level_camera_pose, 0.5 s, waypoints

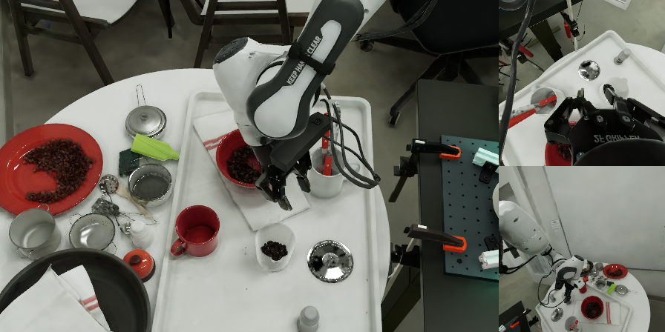R 92 983 556, 37 87 -34, -68 0 -74, 50. Camera 1132, 0 84 54, 100 0 0
R523746389537587466432500426050

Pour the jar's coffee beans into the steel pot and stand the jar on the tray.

R513749395506571430400501493050
